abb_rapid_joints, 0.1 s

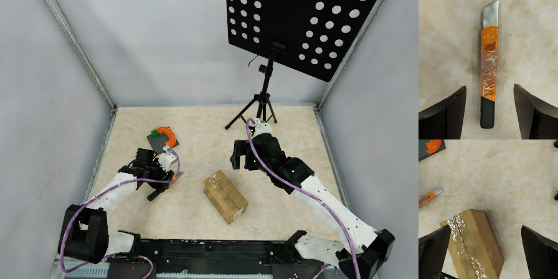R joints 38 68 70 -39 11 24, 284 -113 260, 72 33 -61, 23 -94 -23, 89. L joints -11 78 43 -27 16 25, 272 219 60, 36 -36 -86, -66 -75 4, 57. Camera -111 -12 986, 54 3 -84, 1 -100 -3
T_ROB_R: MoveAbsJ [38.1,68.1,69.9,-39.2,11.4,24.4], vmax, fine, tool0;
T_ROB_R: g_MoveTo 88.8;
T_ROB_L: MoveAbsJ [-11.4,78.2,43.1,-27.0,16.4,25.4], vmax, fine, tool0;
T_ROB_L: g_MoveTo 56.9;

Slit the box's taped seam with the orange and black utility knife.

T_ROB_L: MoveAbsJ [-12.4,79.3,41.4,-24.7,15.1,27.9], vmax, fine, tool0;
T_ROB_L: g_MoveTo 55.7;
